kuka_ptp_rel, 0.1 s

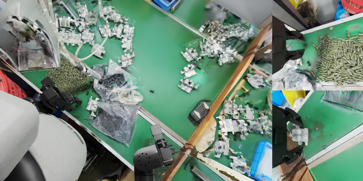R joints 17 -43 26 -118 67 76 88, 180 -391 14, -14 -20 -97, 79 -61 1, 87. L joints 43 16 -19 -132 94 -14 81, 106 150 18, -3 -9 -100, 98 -21 -1, 34. Camera 245 -175 915, 16 12 -98, 61 -80 0

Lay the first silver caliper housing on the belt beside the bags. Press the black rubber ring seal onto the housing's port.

R: PTP_REL {A1 0.43, A2 0.98, A3 -0.93, A4 0.40, A5 1.13, A6 -1.21, A7 0.38}
R: GRIP(86.0)
L: PTP_REL {A1 -0.20, A2 0.31, A3 -0.31, A4 0.16, A5 0.20, A6 -0.36, A7 -0.14}
L: GRIP(33.8)
